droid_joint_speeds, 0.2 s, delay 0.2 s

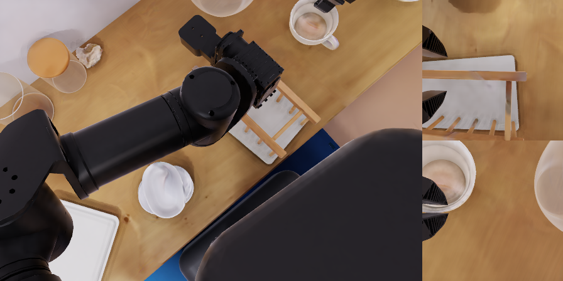R joints 1 -74 14 -109 -63 65 7, 337 -435 94, 19 9 -98, 42 -91 0, 10. L joints -72 2 -105 -98 158 -17 80, 276 -134 127, 0 0 -100, 10 -99 0, 45. Camera 159 24 887, 12 -9 -99, -63 -78 0

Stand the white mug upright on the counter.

[-0.02, 0.02, 0.07, 0.05, 0.13, -0.07, 0.12, 1.00, 0.08, -0.05, -0.08, 0.16, -0.05, 0.05, -0.12, 0.53]
